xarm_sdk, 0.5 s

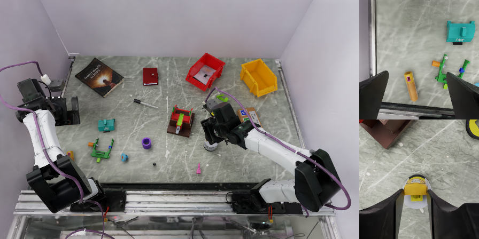R 256 -130 81, 52 32 -79, 52 -85 0, 37. L 264 432 169, 56 6 -82, 11 -99 0, 90. Camera -200 28 953, 52 -3 -85, 0 -100 3
right.set_servo_cartesian([256.1, -129.8, 81.5, -179.8, -38.0, 31.3])
right.set_gripper_position(345)
left.set_servo_cartesian([263.9, 432.3, 169.1, -179.9, -34.6, 6.1])
left.set_gripper_position(834)

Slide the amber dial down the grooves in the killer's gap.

right.set_servo_cartesian([256.2, -129.7, 75.7, -179.7, -38.0, 31.3])
right.set_gripper_position(0)
left.set_servo_cartesian([263.9, 432.3, 169.3, -179.9, -34.7, 6.1])
left.set_gripper_position(841)
